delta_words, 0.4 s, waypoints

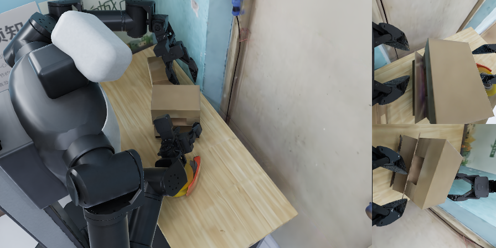R 7 1075 730, 20 49 85, 92 -40 1, 61. L 6 1070 928, 38 83 -42, -91 41 -1, 60. Camera 1217, 0 82 57, 100 0 0

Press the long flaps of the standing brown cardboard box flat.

R right 1 down 3 away 35 tipaway 0 close 1 L down 5 near 41 tipaway 0 close 1
